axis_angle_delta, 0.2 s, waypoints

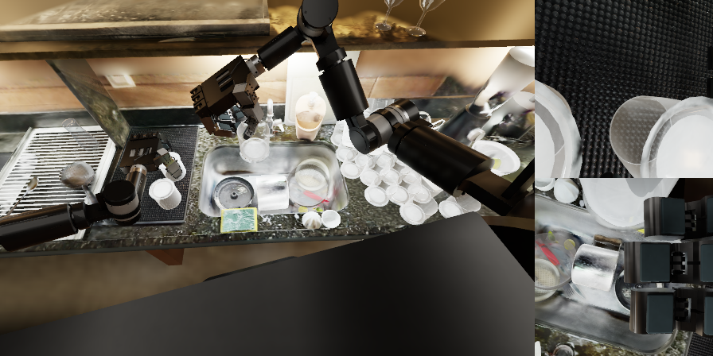R 473 -58 309, -12 -42 -90, -53 -74 42, 0, tips -114 -75 122, -86 -81 108, -54 -87 105, -34 -107 98. L 611 210 65, -12 -9 -99, 81 56 -15, 100, tips -110 49 141, -150 162 135, -124 182 133, -96 199 126. Base. Head -14 57. Camera 40 -17 767, 53 -13 -84, -24 -97 0

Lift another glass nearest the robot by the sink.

right position: 0.0 0.0 0.1; rotation: 0.90 -0.36 -0.24 0.4; thumb: 0.0 0.0 0.0; index: -0.1 -0.1 0.0; middle: 0.0 0.0 0.0; ring: 0.0 0.0 0.0
left position: 0.0 0.0 0.0; rotation: 0.89 -0.44 -0.10 0.4; gripper: 10.0; index: -0.1 0.1 0.0; middle: -0.1 0.2 -0.1; ring: -0.1 0.2 -0.1
base: 0.0 0.0 0.0
head: 0.2 -1.0
